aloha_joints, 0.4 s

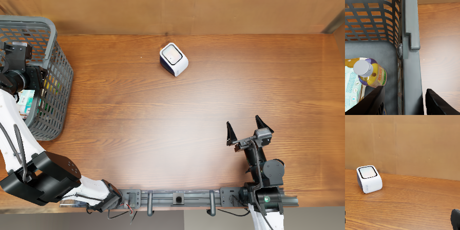R joints 3 0 1 -2 -8 -1, 242 -212 200, 98 20 0, 20 -98 1, 98. L joints 38 100 102 -56 27 33, 397 457 282, 69 -4 -73, -7 -100 -1, 37. Camera 29 34 896, 33 -1 -95, -2 -100 0
[0.667, 1.749, 1.779, -0.984, 0.467, 0.573, 0.38, 0.050, 0.000, 0.009, -0.033, -0.147, -0.013, 1.00]

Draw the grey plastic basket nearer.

[0.641, 1.765, 1.727, -0.952, 0.433, 0.539, 0.25, 0.050, 0.000, 0.009, -0.033, -0.147, -0.013, 1.00]
